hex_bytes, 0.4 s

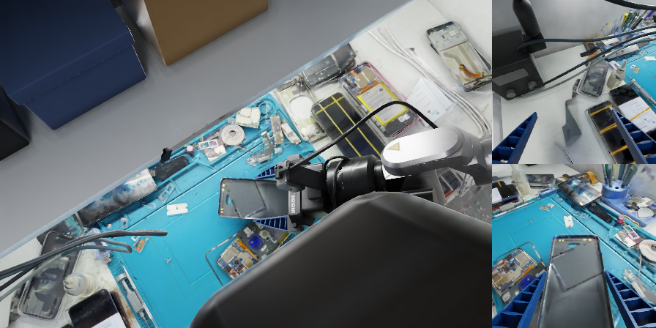R 28 757 187, -82 58 1, 3 2 100, 79. L -402 638 -136, -15 56 81, 98 1 17, 101. Camera 793, 0 95 32, 100 0 0

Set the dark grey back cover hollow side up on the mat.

93D737A19C7481F4D95EC800800800800800800000
